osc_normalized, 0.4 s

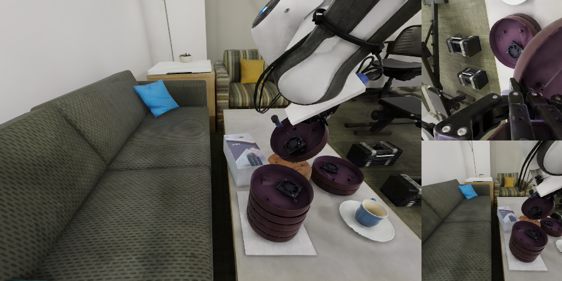R 636 84 310, 4 -65 -76, 34 72 -60, 4. Camera 264 472 547, 82 -13 -55, -17 -98 -3

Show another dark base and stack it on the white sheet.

[-0.257, 0.167, -0.179, 0.441, 0.006, 0.004, 0.99]
